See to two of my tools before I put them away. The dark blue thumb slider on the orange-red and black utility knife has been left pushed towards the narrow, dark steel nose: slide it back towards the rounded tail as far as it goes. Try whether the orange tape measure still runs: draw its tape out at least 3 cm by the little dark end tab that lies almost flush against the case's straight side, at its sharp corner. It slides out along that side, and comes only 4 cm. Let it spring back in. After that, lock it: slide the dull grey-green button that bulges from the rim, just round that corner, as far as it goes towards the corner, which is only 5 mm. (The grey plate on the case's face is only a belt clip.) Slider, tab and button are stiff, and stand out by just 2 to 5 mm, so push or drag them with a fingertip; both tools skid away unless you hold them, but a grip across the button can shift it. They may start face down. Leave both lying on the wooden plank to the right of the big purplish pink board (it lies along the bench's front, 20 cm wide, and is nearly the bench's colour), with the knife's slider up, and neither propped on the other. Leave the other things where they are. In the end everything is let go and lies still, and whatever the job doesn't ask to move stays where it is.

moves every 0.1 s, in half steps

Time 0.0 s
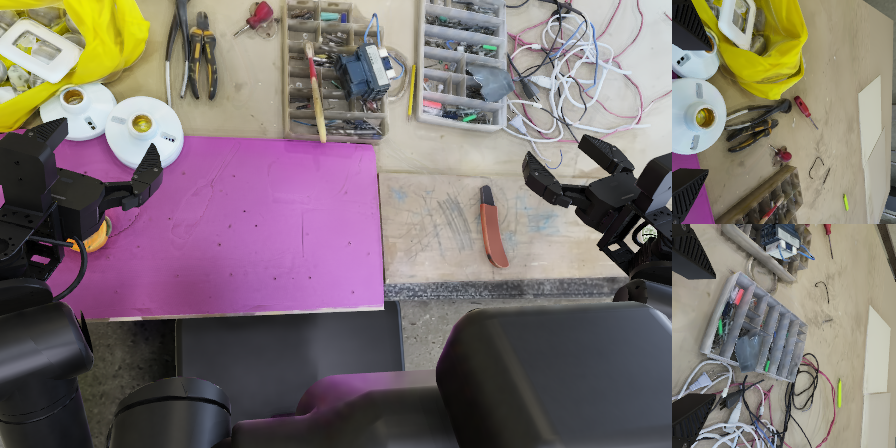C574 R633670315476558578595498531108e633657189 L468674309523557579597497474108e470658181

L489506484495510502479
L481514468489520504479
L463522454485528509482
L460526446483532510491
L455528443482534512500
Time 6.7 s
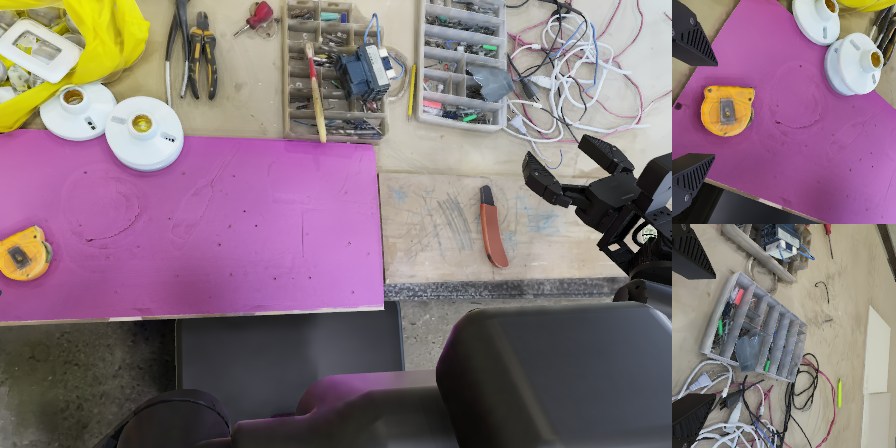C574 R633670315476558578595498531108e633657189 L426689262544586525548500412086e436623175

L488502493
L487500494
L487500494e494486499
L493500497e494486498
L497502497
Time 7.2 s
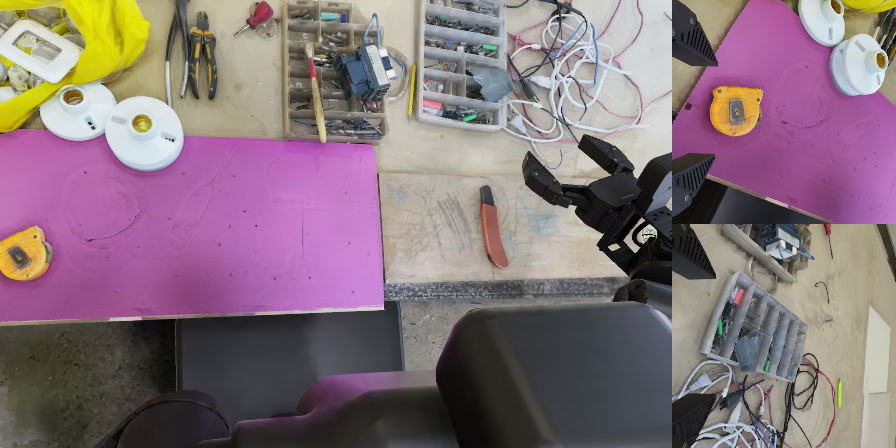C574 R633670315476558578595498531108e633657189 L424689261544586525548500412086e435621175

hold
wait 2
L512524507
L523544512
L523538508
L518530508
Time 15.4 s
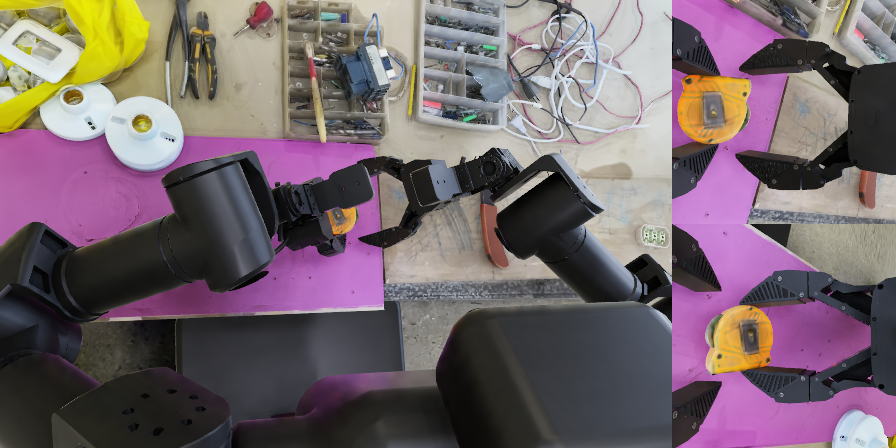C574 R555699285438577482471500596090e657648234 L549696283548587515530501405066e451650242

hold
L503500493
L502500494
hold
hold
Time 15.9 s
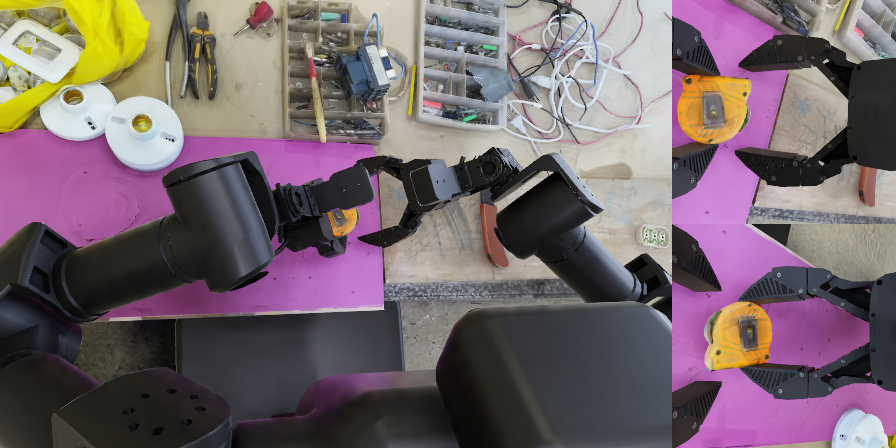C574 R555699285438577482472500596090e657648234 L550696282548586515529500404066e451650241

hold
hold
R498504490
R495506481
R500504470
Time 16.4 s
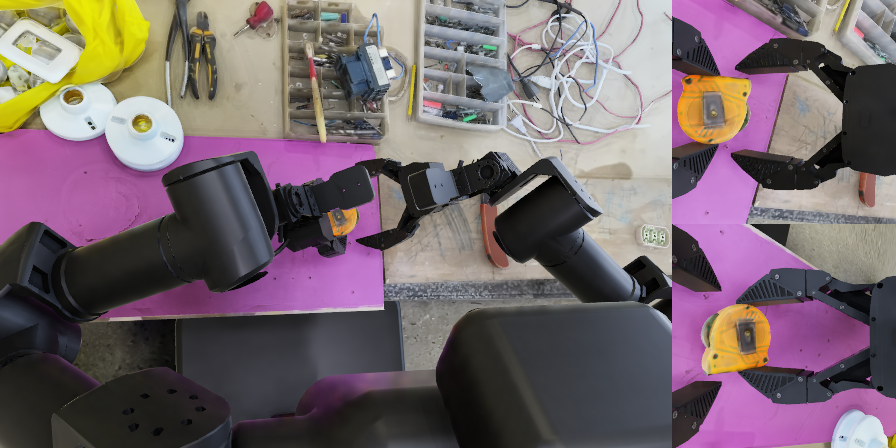C574 R554699283438577483472499596090e657648233 L550696283548586515529500404066e451650242

R506502466
R510502472
R509502473 L498500504
R516502483 L495500507
R525502491 L493500510
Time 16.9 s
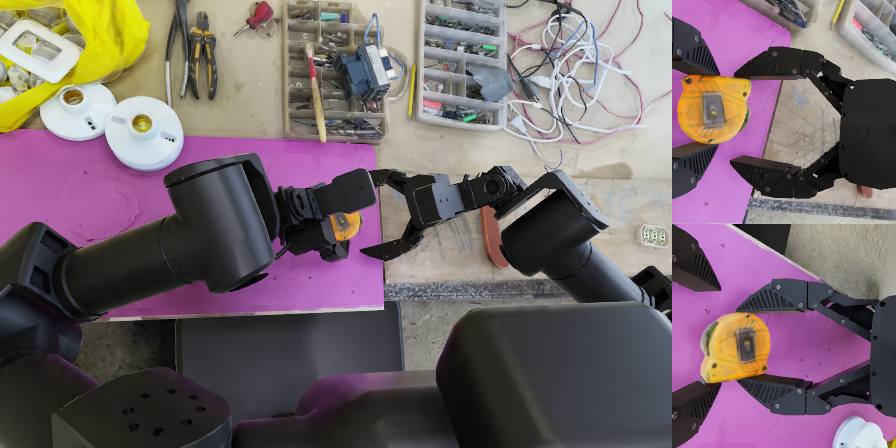C574 R557699280438577484473498596090e660647230 L551695280549586513528498404066e451650242

R532502496 L492502514
R536504498 L492502514
R524504495 L492502514
R522504494 L490502513
R522504494 L492502514
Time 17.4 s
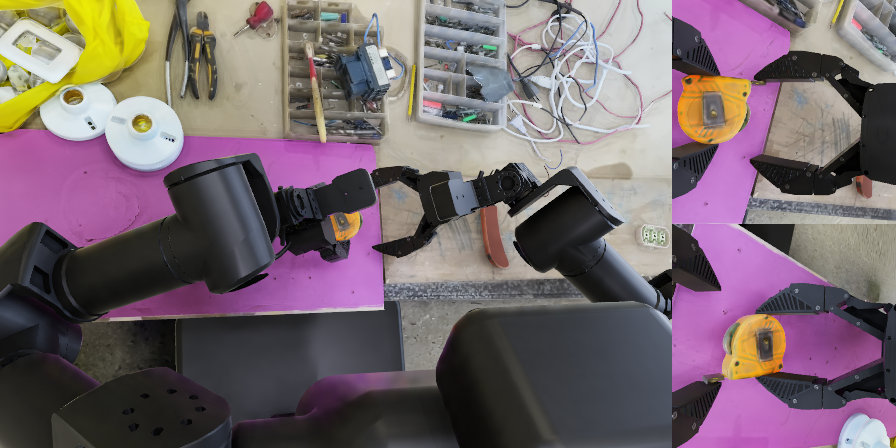C574 R562699282437576484473498596090e663644229 L551695281549586513528498404066e451650242

R524504495 L492502514
R517504492 L492502514
R517504492 L492502514
R517504492 L493502512
R518506493 L493502512
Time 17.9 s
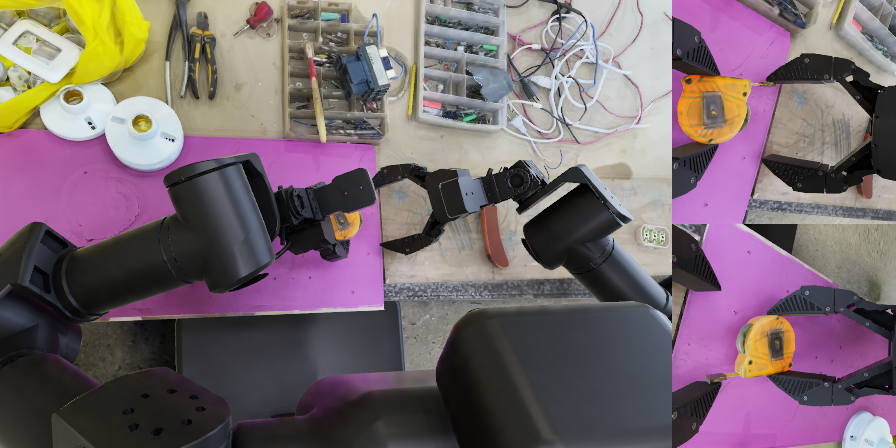C574 R565699283437576484473497596090e665643228 L551695281549586513528499404066e451650242

R518506493 L493502512
R517504492 L493502512
R511504490 L493502510
R507504488 L493500510
R506504487 L493500510
R505504489 L493500510
R505504489 L493500510
R506504487 L493500510
R506504487 L493500510
R505504489 L493500510
R499504508 L493500510
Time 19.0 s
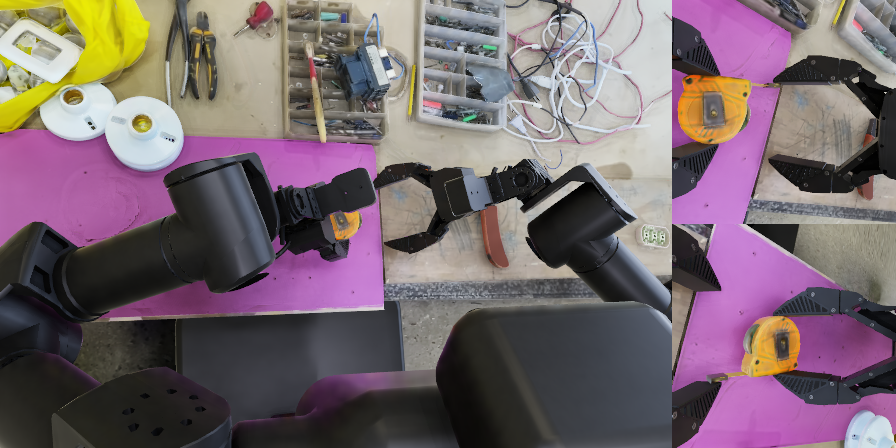C574 R567699284438577484473498596090e665642228 L551695281549586513528499404066e451650242

R491504527 L493500510
R485502530 L496500509
R483498525
R482498516 L503500493
R483498510 L503500493
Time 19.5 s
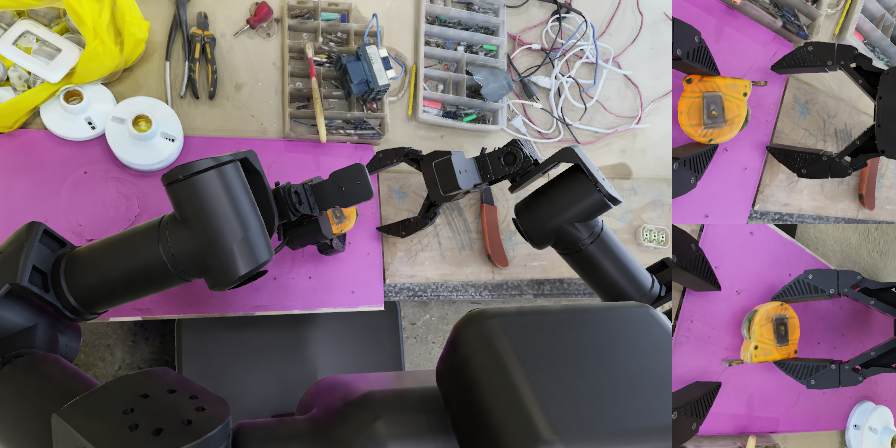C574 R563699290438577483472499596090e661646234 L549695283548586516530501405066e451650242

R481498503 L502500494
R480498500 L502500496
R477498497
R477498497
R476498500
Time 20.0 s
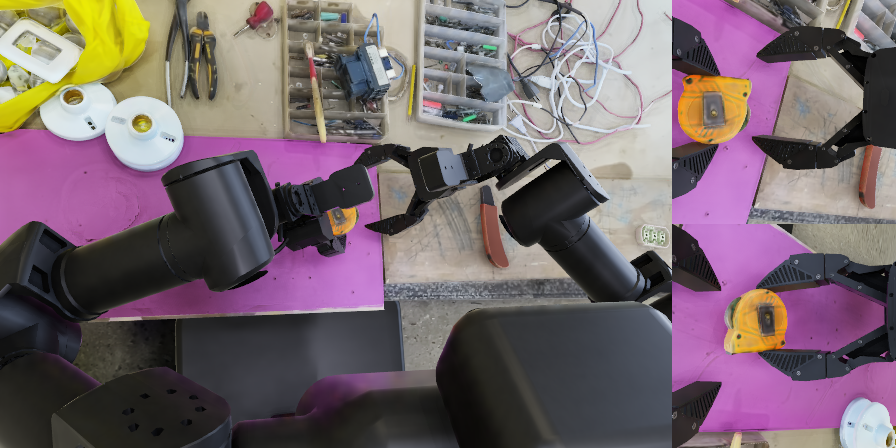C574 R558699291438577483473499596090e657648236 L549696283548587515530500405066e451650242

R476498505
R480500511
R485500515
R488498517
R489496521 L503498497
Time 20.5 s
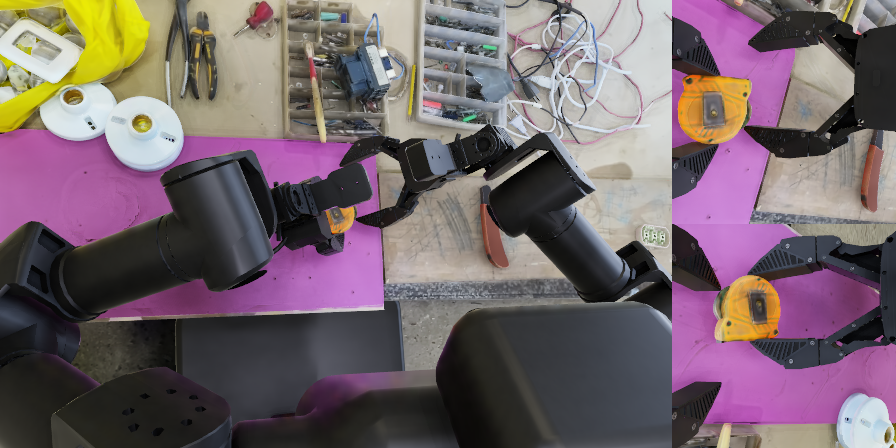C574 R554700294439577482472500596091e653650240 L548696284547587516530501405066e451650242

R492496514 L506498496
R493496506 L507498494
R507494503 L508498491
R516492503 L508498491
R523494503 L508498491
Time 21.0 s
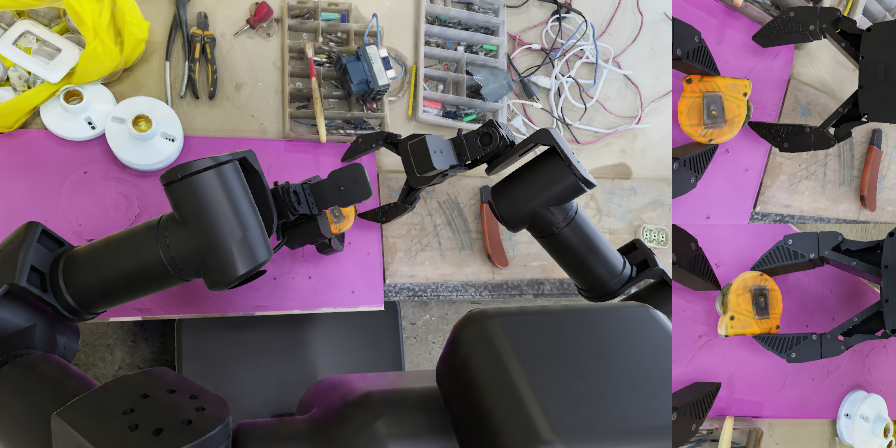C574 R555699295438577482472500596091e653649240 L549696283548587515530501405066e451650242

R515496500 L505500493
R512498497
R513498495
R517500496
R517500496
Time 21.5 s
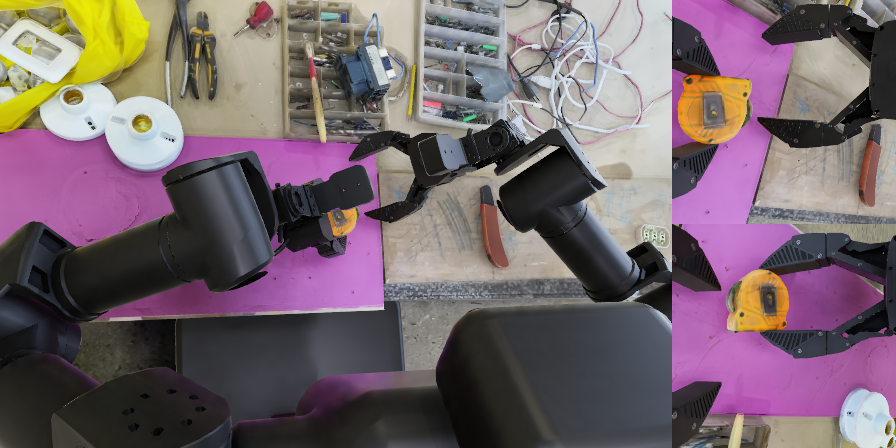C574 R559698296438577483472499596090e655648239 L550696282548586515529500404066e451650242

R517500496
R512500497
R509500495
R504500495
R504500495
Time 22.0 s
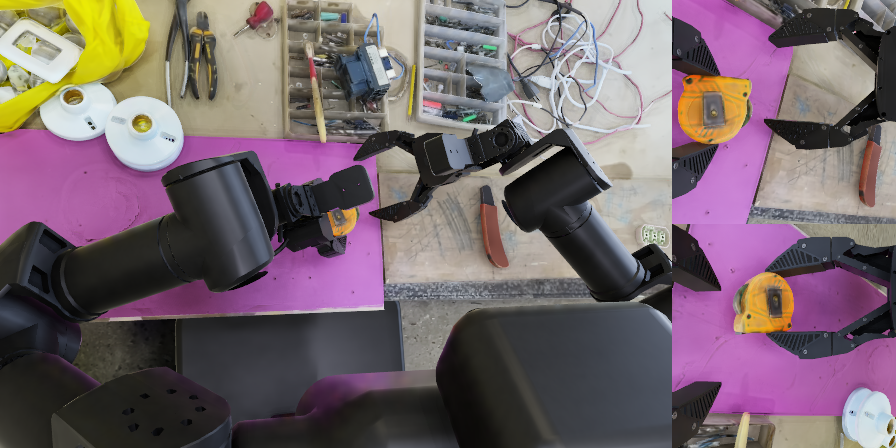C574 R560698296438577483473499596090e656648239 L550696283548586515529500404066e451650242

R502500494
R502500494
R502500496
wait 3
R520478504
R539454510
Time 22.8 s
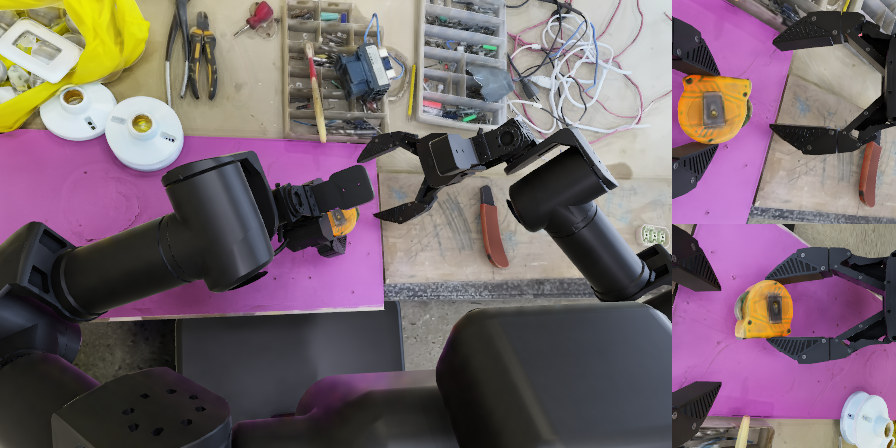C574 R563695295438576482471500596090e658646238 L550696283548586515529500404066e452650242

R531464513
R533478510498508499470 L530500506e524506526
R542480503493514501470 L560502513e547504553
R554478506493518501476 L573500518
R533488505497512501490 L539502517
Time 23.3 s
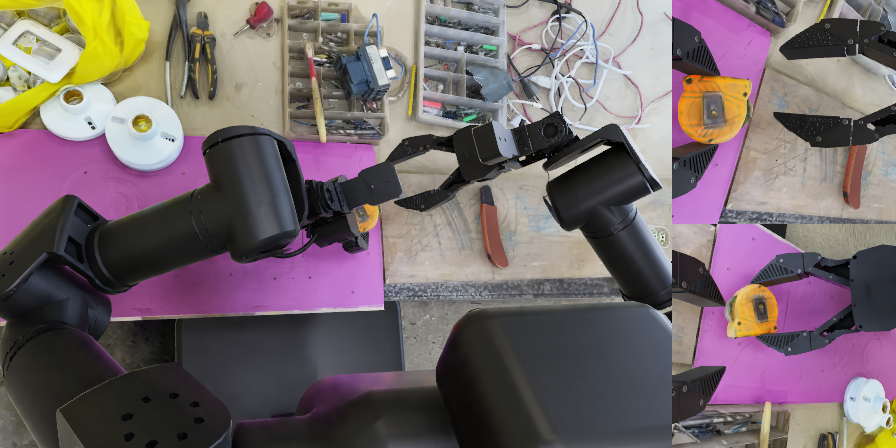C574 R572689296436575484479503598063e663642235 L559696284548586515530500404066e459651249

R533494505497514501500 L540502513
R545494502493522501500 L556504511e548498540
R559494504491526501500 L572502514
R536498502496516500500 L543504512
R536498502496518500500 L544504510
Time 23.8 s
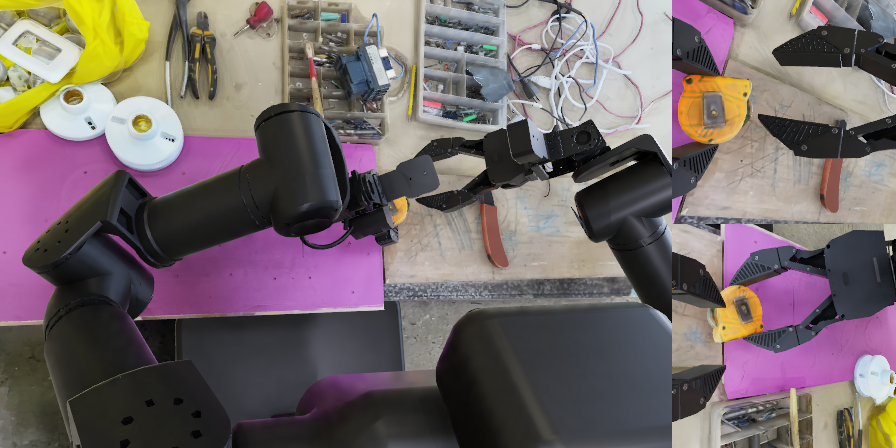C574 R582687297433574490493508599060e668639228 L572696287549586515529500404066e470652257

R548494501492522503500 L555504513e548490536
R560494502492526503500 L573500512e559486541
R538500503496518500500 L542504514
R543498501494522499500 L538520508
R561492500490532502500 L544536508
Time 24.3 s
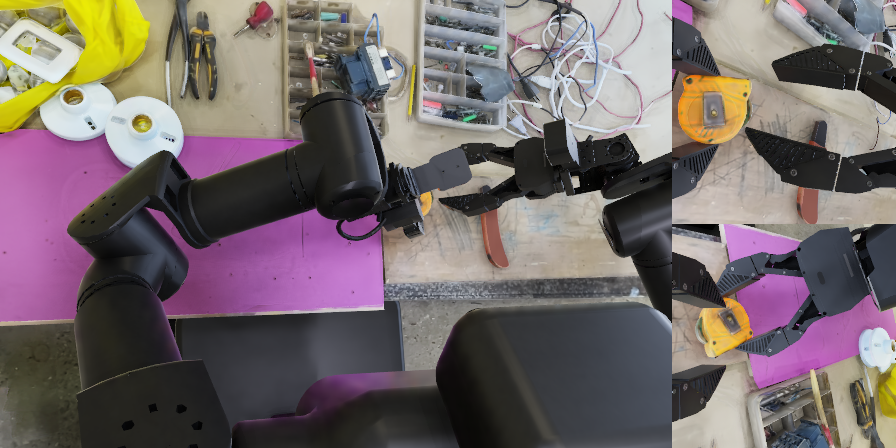C574 R592685297431572497510514599060e671637218 L584698291548586516530501405066e480650263

R549496502493526501500 L537526501e515480526
R546498498494526499500 L515526500e496476524
R555496498492534499500 L502534510
R563498496493540497500 L498528504
R557498494493540497500 L499510497
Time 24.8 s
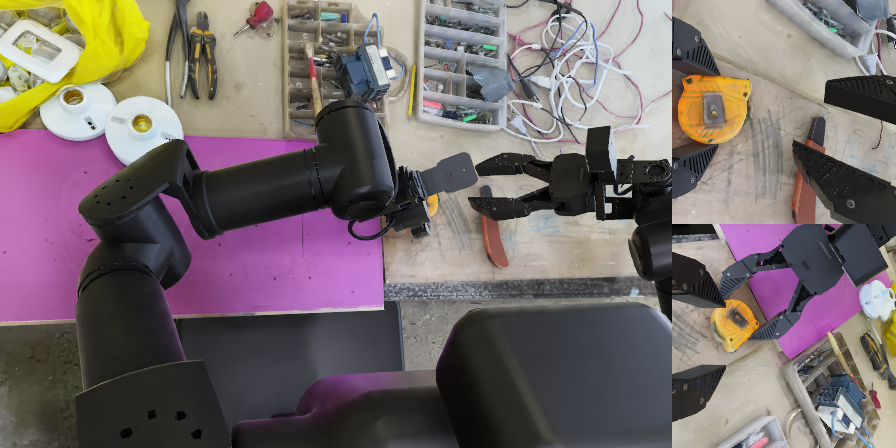C574 R608684296433573513540521589060e668638205 L590704292549586515530500404066e482647267

R548500490493540495500 L496504498499502502527e491480516
R543502490493540491500 L496504498499502502527e489476519
R534504486494538489500 L494506504501500503524
R530504487497538488500 L495506502499500502512
R522508483497538488500 L497504497
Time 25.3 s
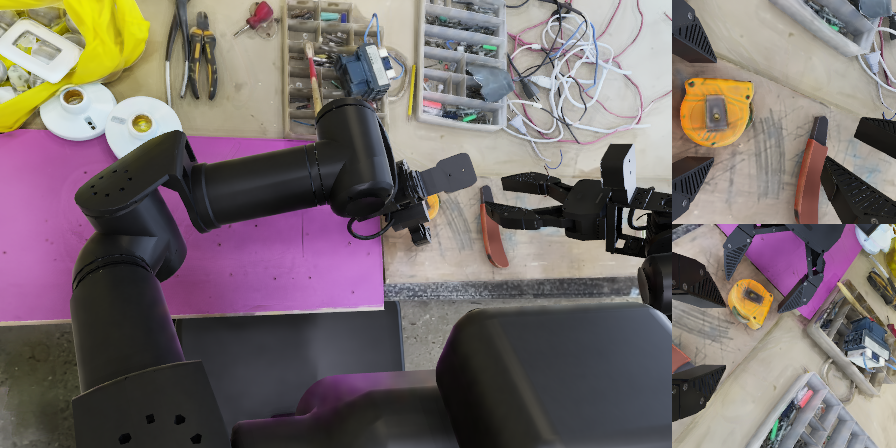C574 R617685293448580529570521569060e662642196 L590704291548586515529500404091e481645269

R518508484497536486500
R516508483496536485500 Le491478516
R513508484501534487500 Le490478518
R503502493499522491500 L495502507
R508504486493526491500e561456520
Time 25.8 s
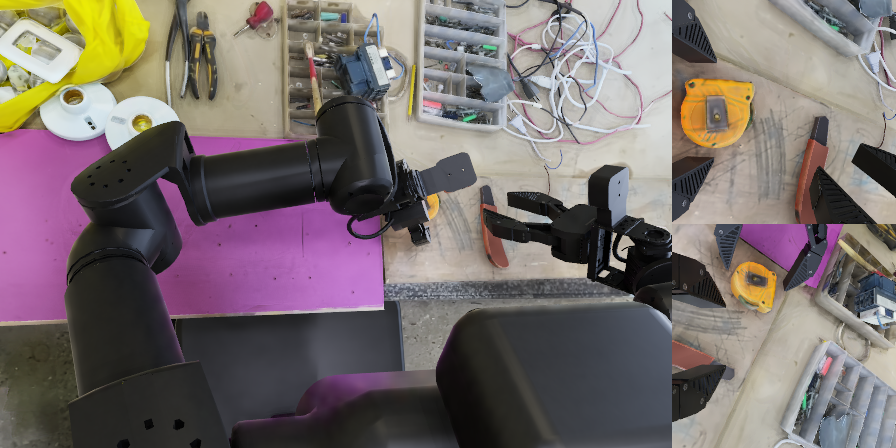C574 R619688289463584540586514549060e655646191 L590704292548586515529500404091e480642271

R529504488490536483500e565456530
R529500488491532485500e560454523
R529492482492536483500e551456513
R535490480492540483500e548450501
R532494477491538485500e544446493 Le496488509
